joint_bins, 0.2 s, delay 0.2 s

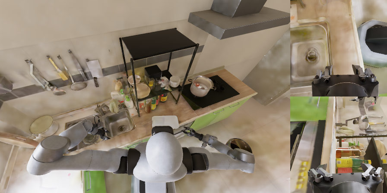R joints -63 15 -21 77 -65 31 69, 346 -314 43, 50 86 -1, 0 1 100, 89. L joints 55 44 16 -117 -54 -10 43, 258 399 140, 9 -33 -94, -97 -26 0, 54. Camera -120 68 1167, 63 0 -78, -2 -100 -1

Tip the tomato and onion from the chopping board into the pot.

done
